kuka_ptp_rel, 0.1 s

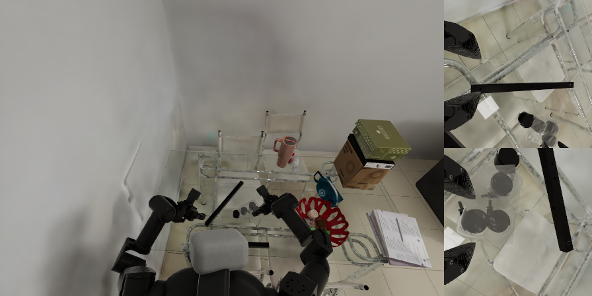R joints -56 -37 61 -71 -41 52 23, 593 -220 37, 36 31 -88, 66 -75 0, 72. L joints -30 29 -19 -113 59 89 17, 500 131 135, 47 -32 -82, -55 -83 1, 55. Camera -119 -22 1303, 70 3 -71, 6 -100 1

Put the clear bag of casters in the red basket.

R: PTP_REL {A1 -0.02, A2 0.38, A3 0.12, A4 0.67, A5 0.23, A6 -0.36, A7 0.14}
R: GRIP(72.3)
L: GRIP(55.0)
